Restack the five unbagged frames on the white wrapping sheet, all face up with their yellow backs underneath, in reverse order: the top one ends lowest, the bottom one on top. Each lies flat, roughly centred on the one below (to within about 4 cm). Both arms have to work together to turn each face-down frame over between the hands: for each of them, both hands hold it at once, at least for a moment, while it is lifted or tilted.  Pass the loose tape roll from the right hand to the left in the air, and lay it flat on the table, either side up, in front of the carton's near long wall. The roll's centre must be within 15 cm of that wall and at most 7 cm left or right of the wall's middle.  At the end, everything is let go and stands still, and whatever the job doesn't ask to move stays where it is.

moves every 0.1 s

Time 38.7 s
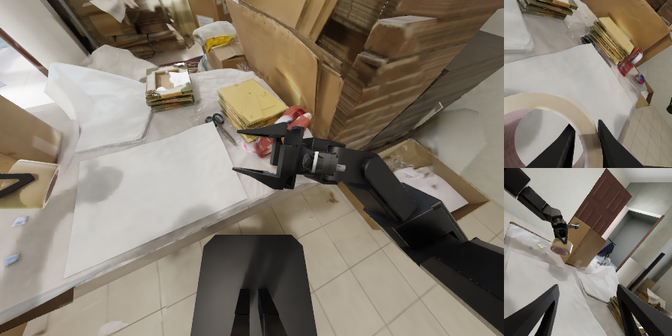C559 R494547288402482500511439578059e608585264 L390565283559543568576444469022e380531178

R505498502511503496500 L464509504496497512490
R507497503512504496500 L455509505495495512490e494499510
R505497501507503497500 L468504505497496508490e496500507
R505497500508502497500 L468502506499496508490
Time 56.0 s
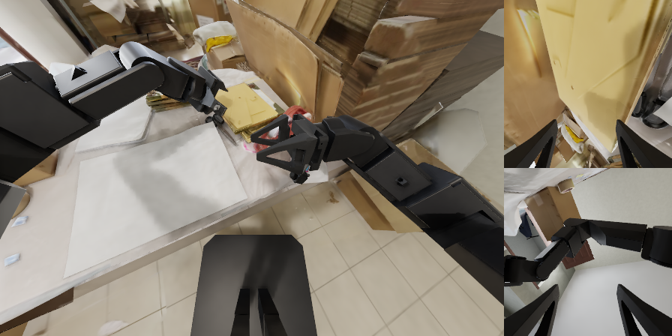C559 R502548291402500482517466408059e616572271 L476574364545566560444573462059e395534289

L497491499
L497491499
L497491499
L497491499
L497493499
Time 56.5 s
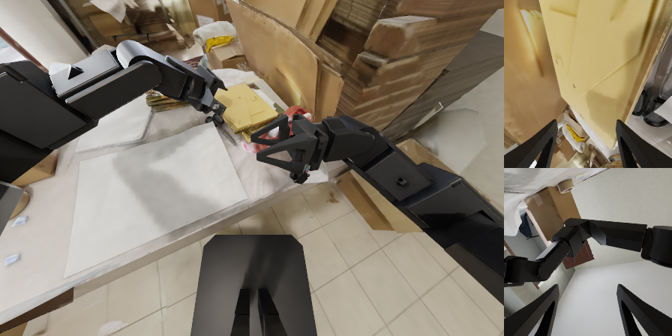C559 R502548291402500482517466408059e616572271 L475572363546565561444574463059e394534288

L498495500
L499496500
L500497500
L500497500
L500498500
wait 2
L495500498504500493500
L491502496508501487500
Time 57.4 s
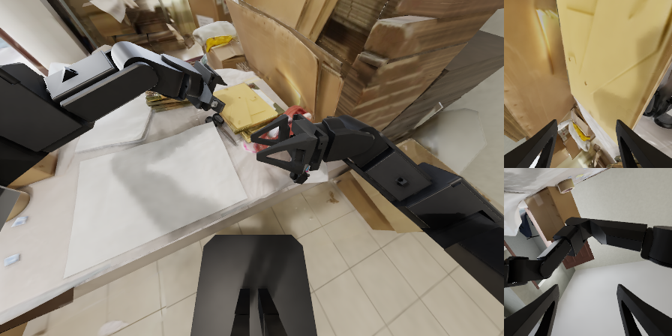C559 R502548291402500482517466408059e616572271 L475569364552557564450581469059e392536285

L483512491507500487500
L485514490507500487500
L491515492508500486500
L492524493507500486500
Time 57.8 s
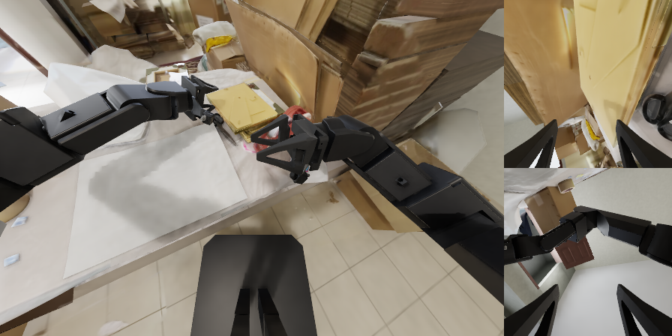C559 R502548291402500482517466408059e616572271 L471572361563534570469593482059e386544275

L497534498505499489500
L499539506503498492500
L510527513500498496500
L521517516
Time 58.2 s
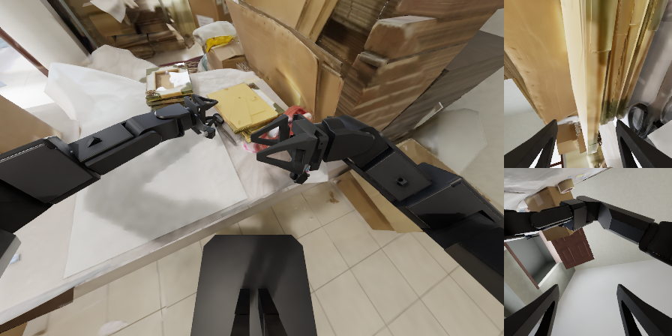C559 R502548291402500482517466408059e616572271 L471583361564526573478596485059e388552271

L521504511
L516501511
L513501513
L516501512
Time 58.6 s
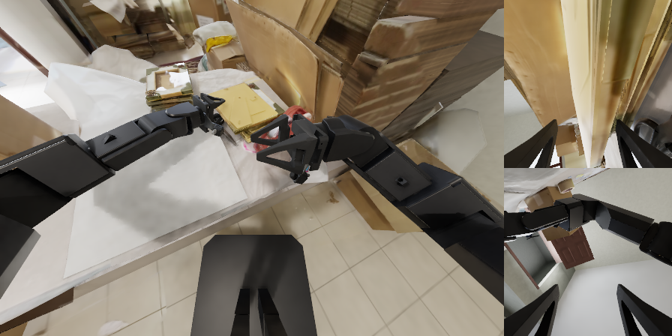C559 R502548291402500482517466408059e616572271 L476583365564525572479597485059e392555275

L513492507502501497500
L504485504504500495500
L501488504503499496460
L502495503500500498460
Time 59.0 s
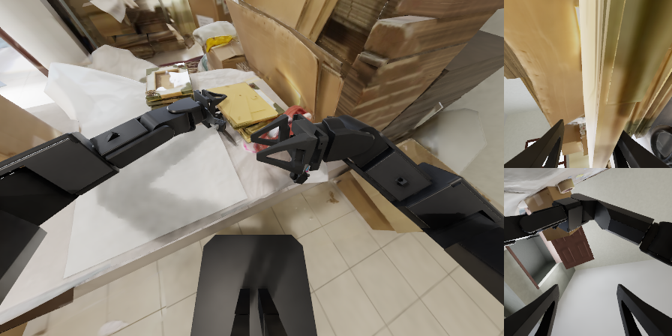C559 R502548291402500482517466408059e616572271 L477579366565520573482598489036e393556276

L503499502499500499462
L503498503500500500483
L504498502500500500489
L503498502499500500489
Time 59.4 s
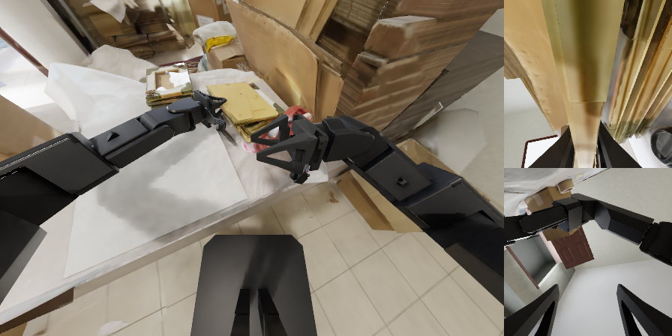C559 R502548291402500482517466408059e616572271 L477579366565520573482598489020e393556276

L503499502499500500489
L503499502
L503499502
L503499502
L504499502
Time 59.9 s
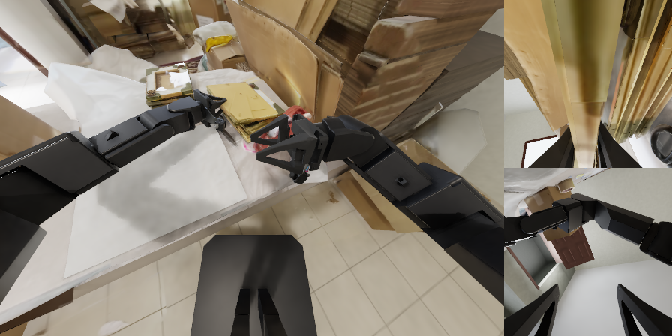C559 R502548291402500482517466408059e616572271 L477578366565521573482598488020e393555276

L503499502
L503499501
L504499500
L503499500
L503499500
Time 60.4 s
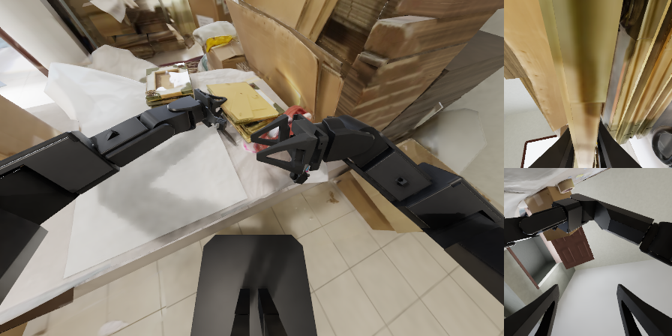C559 R502548291402500482517466408059e616572271 L478578367565521573482598488020e393555277

hold
hold
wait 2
L492488495
L484476490
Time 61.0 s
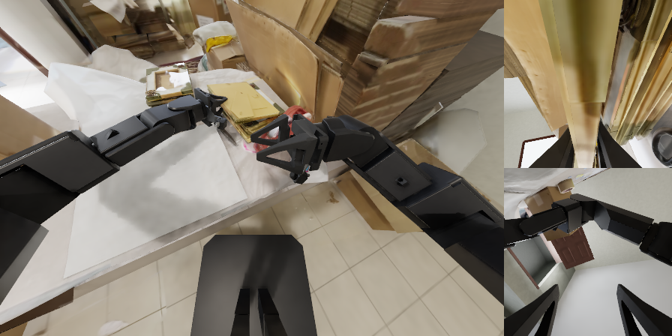C559 R502548291402500482517466408059e616572271 L478577366565522573483598486020e392555276

L481472488
L474466487500500499490
L473462488498501497490
L481469492
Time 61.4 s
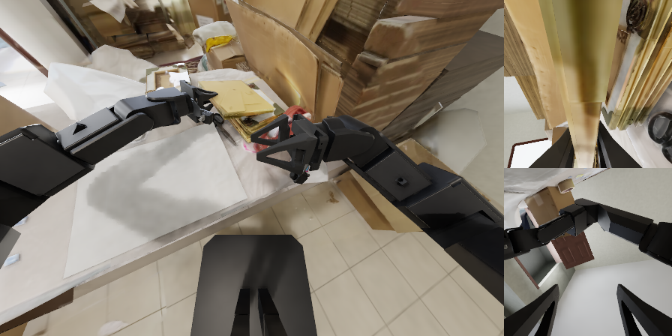C559 R502548291402500482517466408059e616572271 L471569361567524570485597481020e386549271

L481477492497501496490
L480483488489503493490
L471480489488503493490
L467477492489502493490
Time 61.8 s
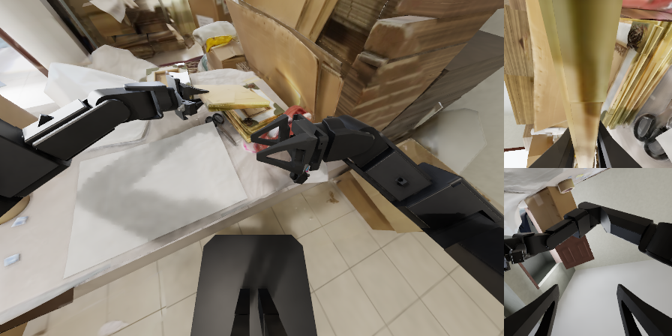C559 R502548291402500482517466408059e616572271 L466565355575528560495593464020e382544267

L468481494488501493490
L468485495486500493490
L465485496486500493490
L465483496487501493490
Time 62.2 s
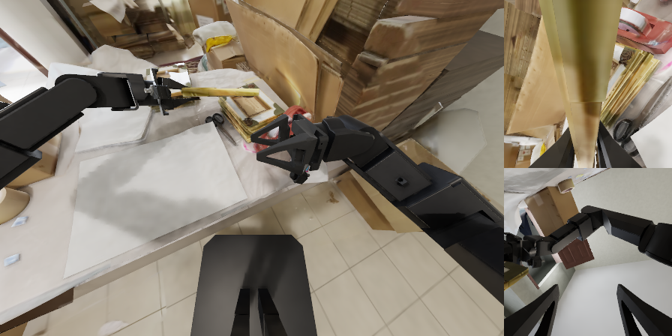C559 R502548291402500482517466408059e616572271 L459561350583530547503582443020e378539263

L464484497487500493490
L465485497487499492490
L466486495486499493490
L467487493486500494490
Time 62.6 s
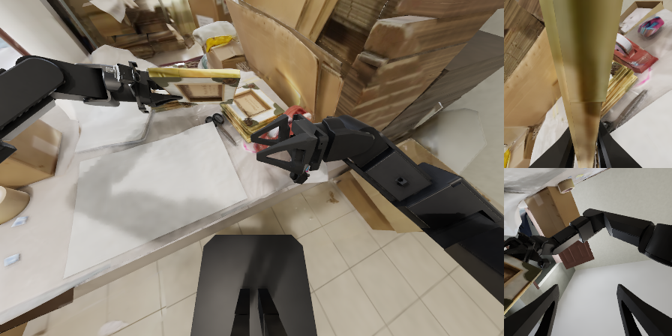C559 R502548291402500482517466408059e616572271 L451558345589529535509565425020e376535261

L470485491486499493490
L473486488485498494490
L476489483485499496490
L478489481485498495490
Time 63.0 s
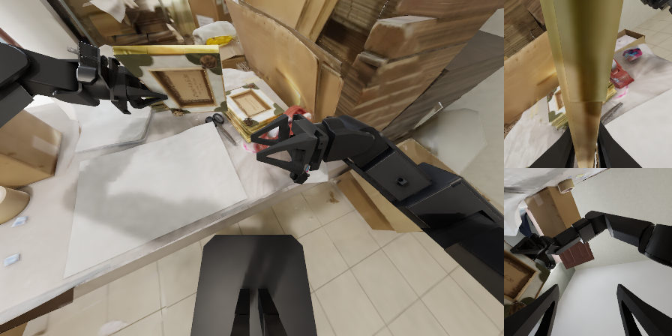C559 R502548291402500482517466408059e616572271 L446553338593526526512544411020e374531257

L481492476484498496490
L484495472483498498490
L488498468482498499490
L492497464482499499490
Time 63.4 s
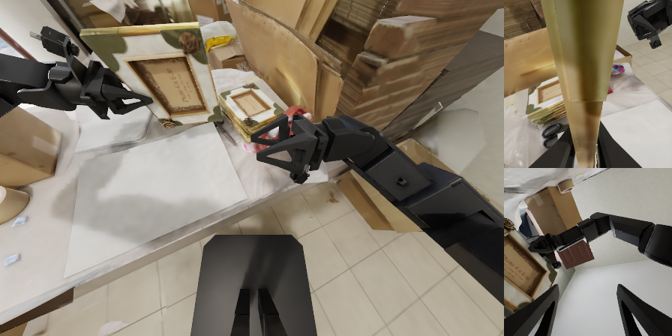C559 R502548291402500482517466408059e616572271 L442550328594525521517518403020e371526251

L497497458483501500490
L500498457483501500490
L500499469489500501490
R488500509 L500499471490500501490
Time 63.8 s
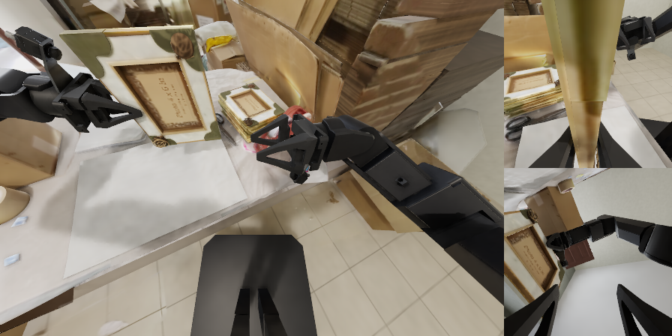C559 R502548291402500482517466408059e615573272 L443549316595526516517496402020e369520244

R476500518 L502496467487500499490
R473499520 L501497467489501500490
R473501521 L501498467488501500490
R472503523 L502497465486500499490
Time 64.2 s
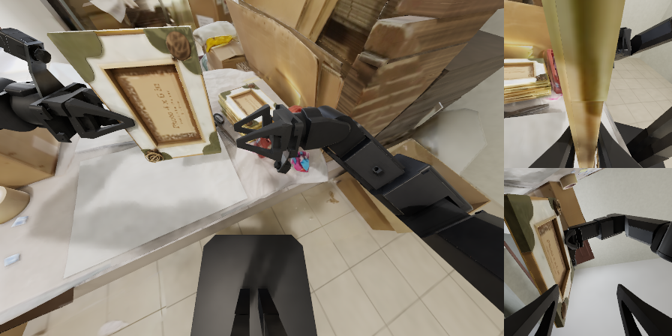C559 R492547298402499482517467407059e606575279 L444548306596526511517478404020e368516238

R474502521 L501499467488501500490
R473502509 L500500473491501500490
R474504501 L501501480493500500490
R475501494 L500501483494500500490
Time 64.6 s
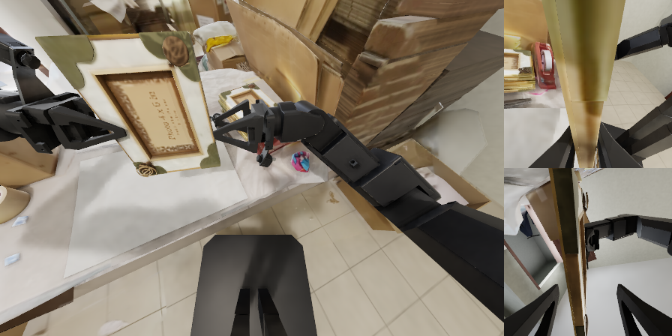C559 R482547301402500482517466407059e597577285 L445547298596525508516468406020e367513234

R480500496 L499500488497500500490
R484500498 L499501492
R486501499 L499501493
R487501499 L498502493
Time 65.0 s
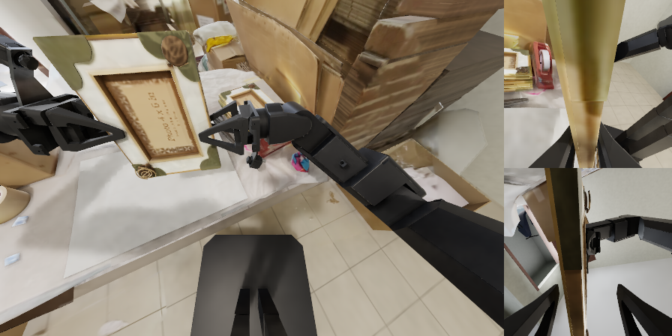C559 R477547300402499482517466408059e592578286 L445547297597525508516467407020e367513233

R489501499 L498502493
R490501499 L498501495
R490501499 L500500497
R489501499
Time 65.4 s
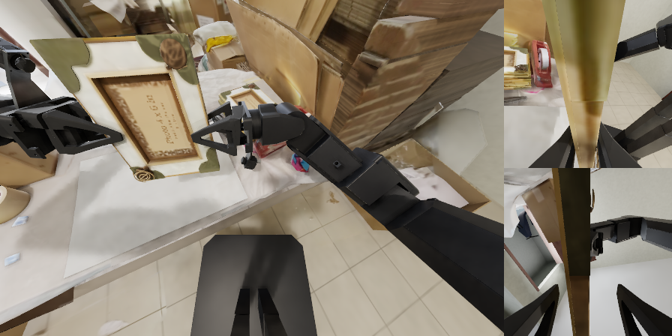C559 R474547300402499482517466408059e589579287 L445547296597525508516466407020e367512232

R491500499
R495501499500500499460
R497501500500500499460
R498501499500500499462
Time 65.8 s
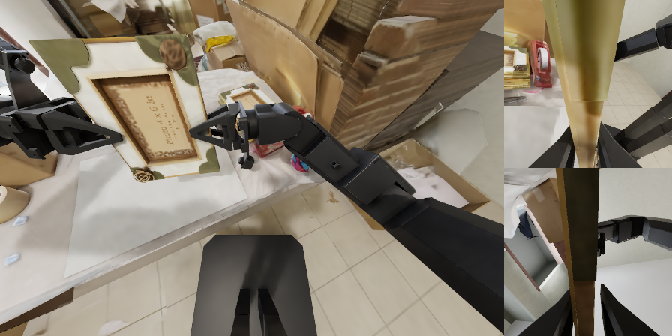C559 R473548300401500483516465408022e588579288 L445547296597525507516466407020e367512232

R498501499501499499483
R498500498501499500488
R498500499500500500488
R498500498500500500489
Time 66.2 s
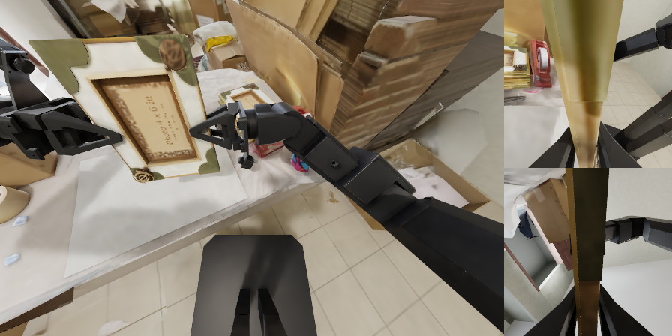C559 R473548300402500483516466407020e588579288 L445547295596525507516466407019e367512232

R498500498
R499500498
R499500498
R499500498
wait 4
L500500501500500500540
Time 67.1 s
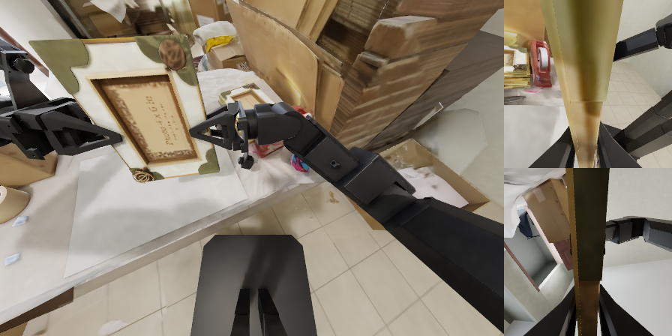C559 R473548300402500483516466407020e588579288 L445547295596525507516466407024e367512232

L500500501500500500540
L500500501500500500532
R501496502 L500500501500500500512
R501497502
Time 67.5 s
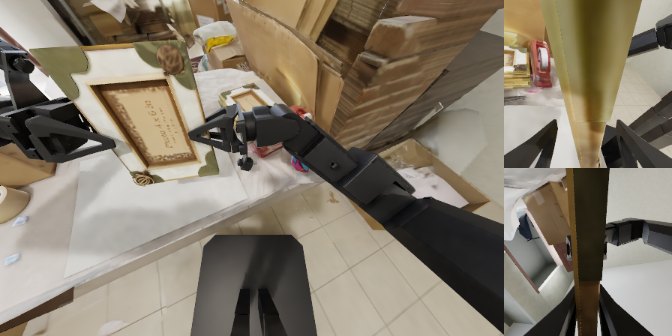C559 R472549299402501482517465408020e588579288 L445547295596525507516466407060e367512232

R501497502
R501497503
R501497502
R500497501 L486495499
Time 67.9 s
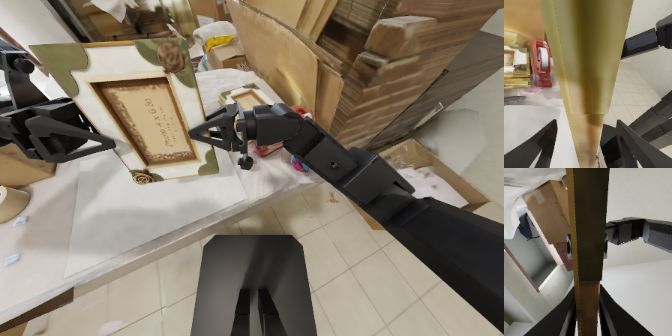C559 R472548299402501482516466408020e588579288 L445547295597525506514466407060e367512231

L471491498
L464490504500497500500
R496505501493502496490 L462491509503497504500
R491511502486505492490 L467489510506499505500
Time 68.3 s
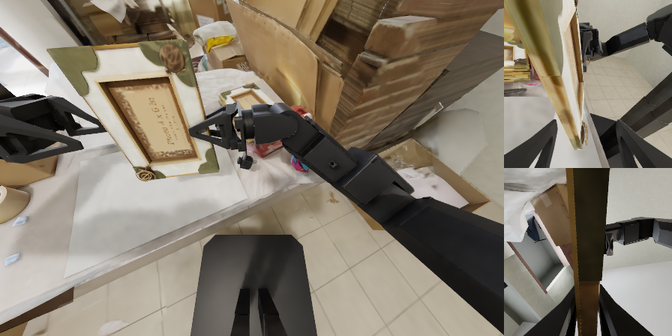C559 R471550303401505488509459409020e587579288 L434545293596528503512468406060e367510229

R488512495484504491490 L475488514511500507500
R486512487485502492490 L483488516514502509500
R486512486485502492490 L489489517516504511500
R486512488484503492490 L492490517515505509500
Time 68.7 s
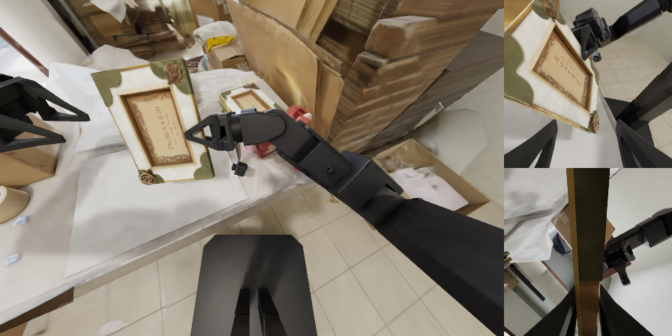C559 R467556305401516496493439421020e582581288 L426543297591542504512485402060e367510229

R486511488484503492490 L497492518514506508500
R485511486485502492490 L498493520515505509500
R484511487485502492490 L500493519515505509500
R482512488484502492490 L501492519515506508500
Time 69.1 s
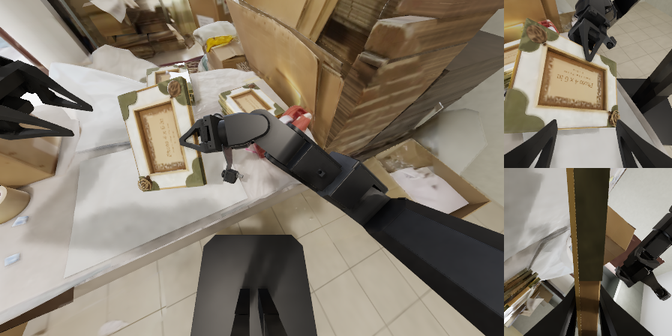C559 R462562304404529500477424439020e574583289 L425544302583556505503504400060e367514234

R481511489485502492490 L501493519515506508500
R480512490485502491490 L501493520515505508500
R479514492484503491490 L502493518514506508500
R478513494484504491490 L502494518514506508500
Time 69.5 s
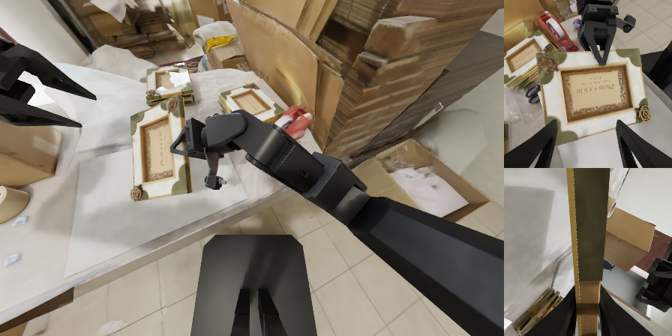C559 R455568302408540499463416461020e563584290 L424544308574566510492523403060e368517239

R478513495485504491490 L502496519514506509500
R478512496485503491490 L503495517514506508500
R478513497485503490490e471489509 L504491514514508508500
R478513499485504490490e471488508 L508492510513509509500
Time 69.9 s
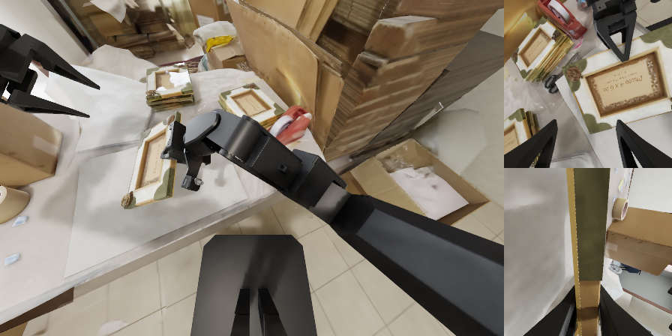C559 R447574301414552496449415485020e551583291 L421545316564574520483539409060e368517242

R483516500489503492490 L510496510513510510500
R486520497491502494490 L512496511513510509500
R494525498494501496490 L511505502512510506460
R497526496496499498490 L505523494510510506460
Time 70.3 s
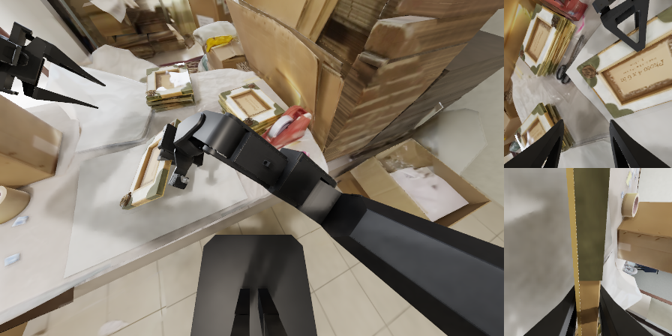C559 R442579302417556494444417494020e545582291 L422548321556578527468550420036e369519244

R500525495498499498490e510502498 L507531483503510503460e496492481
R504528496499499498540e515502500 L509528491505509506475e498487490
R510532498500499497540 L507526498506506507494
R512533500499500497531 L523519508505507504500
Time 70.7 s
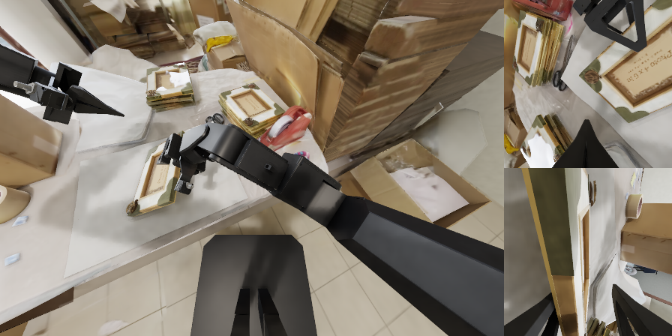C559 R442586302417555494446416494053e549584289 L424559320553580529457554428000e369519243

R510534495498499497511 L530518511501506504500
R508530495498499497500 L534509517502506501500
R509527497499499497500 L535507518502507500500
R510525497e515500500 L529507520503505502500
